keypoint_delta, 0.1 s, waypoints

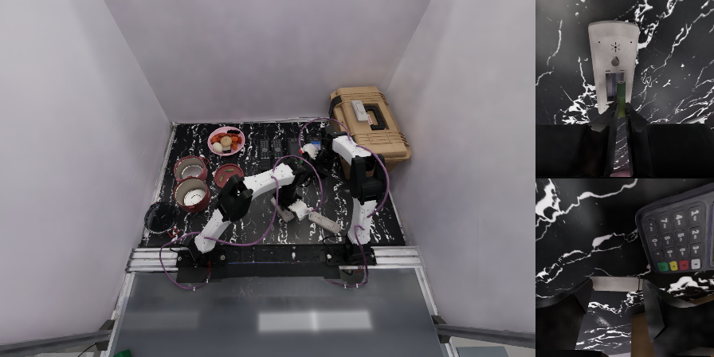R 268 919 577, -19 98 8, 39 0 92, 61. L 52 900 401, -5 97 -24, -80 -18 -57, 9. Camera 952, 0 86 50, 100 0 0

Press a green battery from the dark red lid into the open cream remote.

R499500500503501504498501494 L497514500510502505494498495
